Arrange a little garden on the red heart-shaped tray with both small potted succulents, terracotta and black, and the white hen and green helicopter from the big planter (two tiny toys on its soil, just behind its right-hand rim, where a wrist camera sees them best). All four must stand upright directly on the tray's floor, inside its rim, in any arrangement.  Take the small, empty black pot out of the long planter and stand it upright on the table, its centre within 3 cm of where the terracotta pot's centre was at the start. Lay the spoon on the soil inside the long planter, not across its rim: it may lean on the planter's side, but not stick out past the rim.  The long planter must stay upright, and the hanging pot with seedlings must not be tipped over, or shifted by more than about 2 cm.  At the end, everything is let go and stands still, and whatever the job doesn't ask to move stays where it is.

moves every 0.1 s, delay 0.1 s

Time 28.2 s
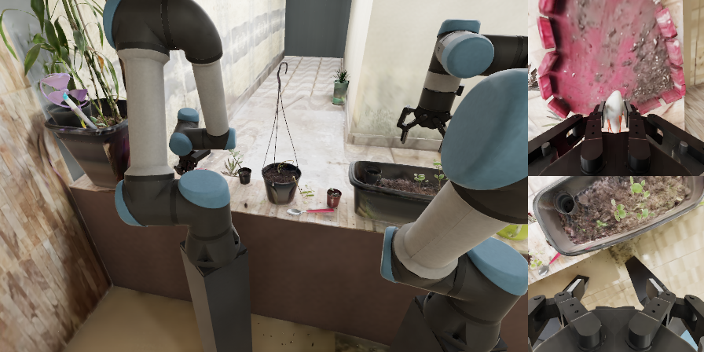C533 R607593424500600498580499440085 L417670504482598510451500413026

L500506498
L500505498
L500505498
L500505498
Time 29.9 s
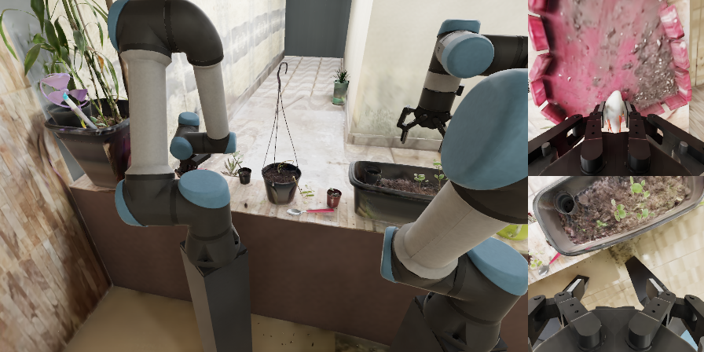C533 R607593424500600498580499440085 L417673504482598510451500413026

L500500499500501500518
L500500499500501500518
L500500499500500500518
L500500499500500500513
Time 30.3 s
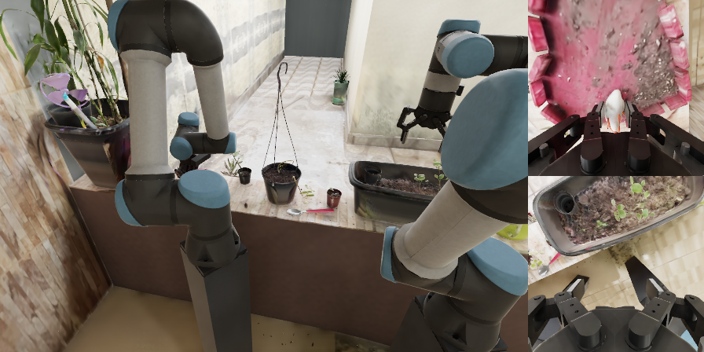C533 R607593424500600498580499440085 L417673504482598510450500413044

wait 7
L501490500
L503480499
L505463497499499499500
L507449495
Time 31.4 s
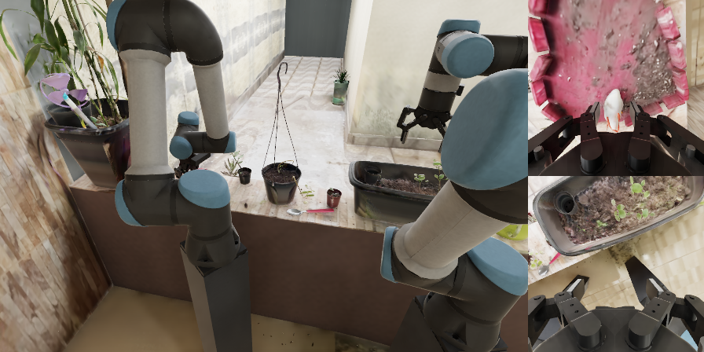C533 R607593424500600498580499440085 L418671503482598510450500413044

L503434494498498497486
L498423494497497496486
L488417496496496495486
L479413497496495494490
